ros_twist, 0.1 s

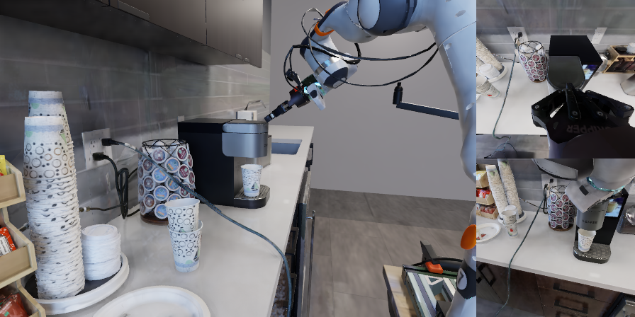R 509 -578 344, 82 3 -57, 4 -100 0, 3. Camera 275 543 438, 29 -93 -21, -95 -30 0

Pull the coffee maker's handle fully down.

twist: {linear: {x: -0.143, y: -0.010, z: 0.006}, angular: {x: 0.00, y: 0.00, z: 0.00}}
gripper: {position: 0.044}
